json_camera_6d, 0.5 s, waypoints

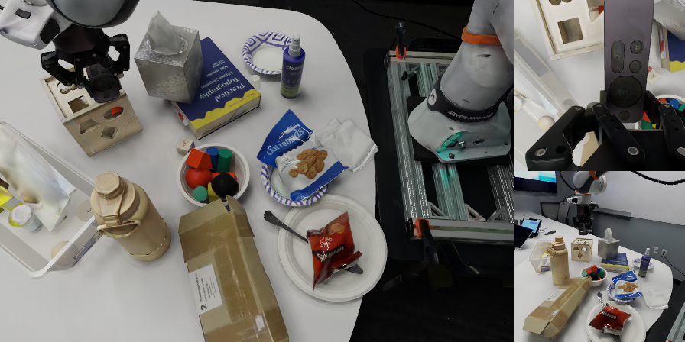R -278 -154 682, -2 46 89, 94 -31 18, 47. Camera 776, 1 -46 -89
{"arm": {"position": [-0.278, -0.154, 0.682], "rotation": [-0.354, -0.831, 0.429, 0.935, -0.306, 0.178], "gripper": 0.047}}

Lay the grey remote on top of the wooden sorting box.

{"arm": {"position": [-0.353, -0.185, 0.725], "rotation": [-0.519, -0.760, 0.391, 0.855, -0.458, 0.243], "gripper": 0.007}}
